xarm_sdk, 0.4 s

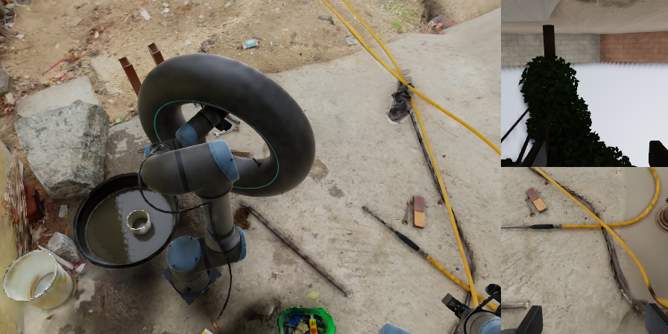R 379 -385 557, 50 -1 -87, 0 -100 1, 88. L 535 573 571, 99 8 7, -9 100 1, 88. Camera -149 -153 1523, 39 40 -83, 72 -70 0
right.set_servo_cartesian([379.1, -384.5, 556.9, 179.2, -29.7, 0.5])
right.set_gripper_position(850)
left.set_servo_cartesian([534.7, 572.8, 571.2, 8.6, 85.9, 13.5])
left.set_gripper_position(850)

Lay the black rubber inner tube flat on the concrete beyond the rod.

left.set_servo_cartesian([546.6, 552.1, 559.0, 3.5, 85.7, 7.5])
